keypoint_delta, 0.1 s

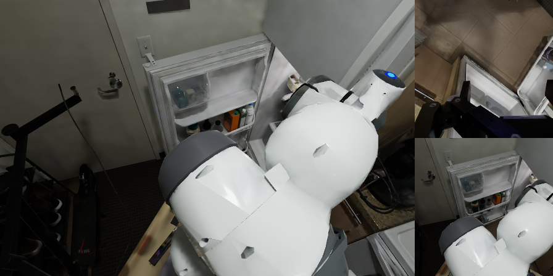R 353 625 388, -11 99 2, -82 -10 57, 88. Camera 950, 0 80 60, 100 0 0

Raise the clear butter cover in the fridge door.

R504507504473505501484487511
